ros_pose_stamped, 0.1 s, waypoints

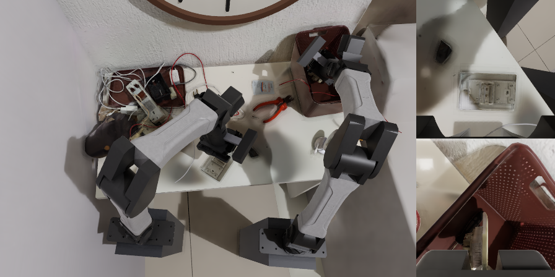R 557 -344 105, 68 6 -73, 64 -53 56, 5. L 260 35 89, -13 -22 -97, -89 46 2, 43. Camera -25 31 855, 38 2 -93, 7 -100 1
right_pose: {position: {x: 0.5573, y: -0.3437, z: 0.1048}, orientation: {x: 0.809, y: 0.461, z: 0.332, w: 0.154}}
right_gripper: {position: 0.0052}
left_pose: {position: {x: 0.2605, y: 0.0350, z: 0.0895}, orientation: {x: 0.517, y: -0.846, z: 0.060, w: 0.114}}
left_gripper: {position: 0.0429}

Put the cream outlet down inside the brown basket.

right_pose: {position: {x: 0.5564, y: -0.3430, z: 0.1089}, orientation: {x: 0.807, y: 0.463, z: 0.333, w: 0.156}}
right_gripper: {position: 0.0000}
left_pose: {position: {x: 0.2601, y: 0.0362, z: 0.0873}, orientation: {x: 0.521, y: -0.845, z: 0.057, w: 0.112}}
left_gripper: {position: 0.0422}
